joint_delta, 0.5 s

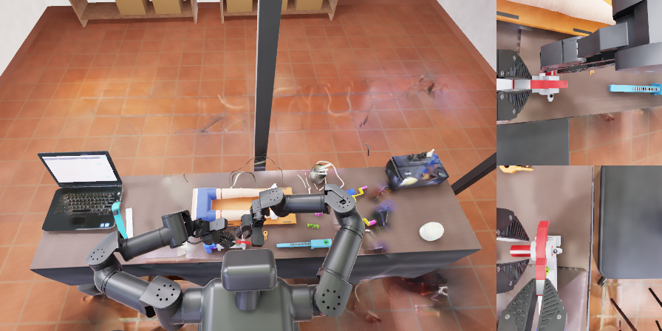R joints -99 -35 116 -111 3 -15 56, 327 8 67, -7 24 -97, -1 97 24, 23. L joints -69 67 -82 -137 49 48 -30, 295 62 75, 0 -57 -82, -100 0 1, 12. Camera -82 -1 1339, 53 -2 -84, -4 -100 0

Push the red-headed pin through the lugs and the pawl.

R427458461466417473561532 L500500500500500500500488
